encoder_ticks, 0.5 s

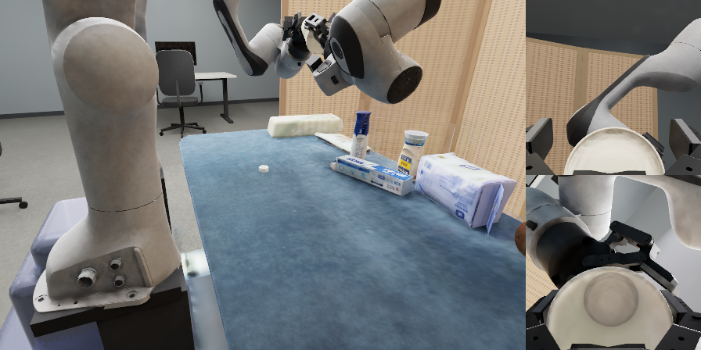R joints 12 5 -16 -139 98 76 40, 463 -11 395, 2 97 25, -68 -17 72, 68. L joints -19 16 23 -127 -101 57 91, 475 7 441, -16 -88 44, -98 18 0, 85. Camera 48 -731 375, 33 86 -39, 93 -36 0
2185,2102,1870,471,3163,2914,2509,68,1832,2225,2310,598,895,2698,3083,85

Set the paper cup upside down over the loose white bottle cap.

2185,2102,1869,471,3162,2914,2509,68,1836,2232,2310,604,896,2693,3082,46
